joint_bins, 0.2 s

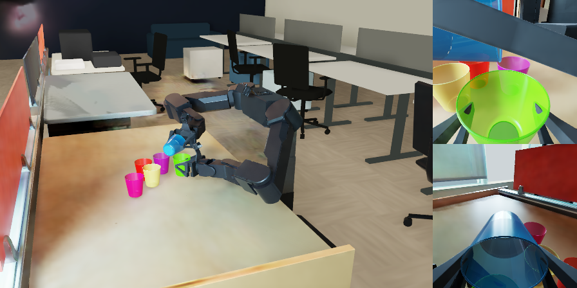R joints -78 30 100 -128 -80 -53 -6, 532 37 177, 69 72 -7, 72 -69 0, 73. L joints 52 -46 -88 122 59 25 3, 508 33 83, 61 -78 -9, -79 -62 2, 69. Torso joints 160. Base. Camera 958 1645 783, -33 -88 -34, -94 35 0

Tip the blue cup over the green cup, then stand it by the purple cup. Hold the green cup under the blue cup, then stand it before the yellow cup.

137 130 130 128 146 129 113 168 128 128 129 128 128 127 127 158 128 128 128 128
